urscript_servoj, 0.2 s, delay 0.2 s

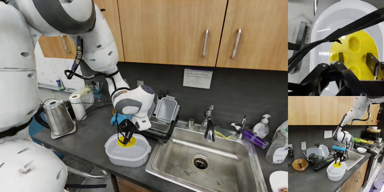R joints -3 17 -3 -143 43 145 33, 422 9 125, -8 39 -92, 98 20 0, 44. Camera -57 -327 697, 81 36 -47, 38 -92 -6
servoj([-0.0540, 0.3050, -0.0482, -2.4881, 0.7475, 2.5367, 0.5845])
rq_move(128)

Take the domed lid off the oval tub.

servoj([-0.0583, 0.3045, -0.0451, -2.4879, 0.7438, 2.5356, 0.5875])
rq_move(139)
